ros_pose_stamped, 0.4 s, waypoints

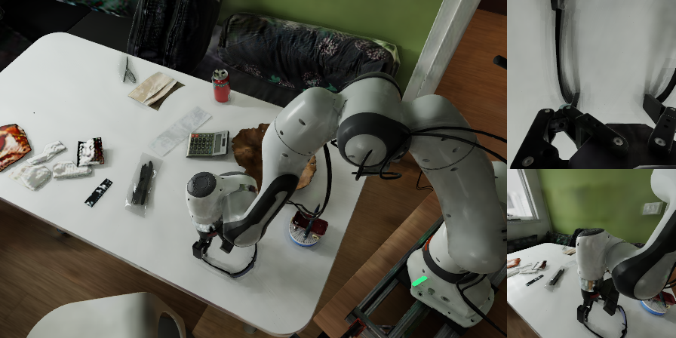R 490 374 3, 2 1 -100, -34 94 0, 89. Camera 36 597 1135, 42 -36 -83, -67 -74 -1
pose: {position: {x: 0.4900, y: 0.3740, z: 0.0032}, orientation: {x: -0.170, y: 0.985, z: 0.004, w: 0.009}}
gripper: {position: 0.0886}

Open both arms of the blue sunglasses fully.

pose: {position: {x: 0.4882, y: 0.3729, z: 0.0029}, orientation: {x: -0.174, y: 0.985, z: -0.001, w: -0.003}}
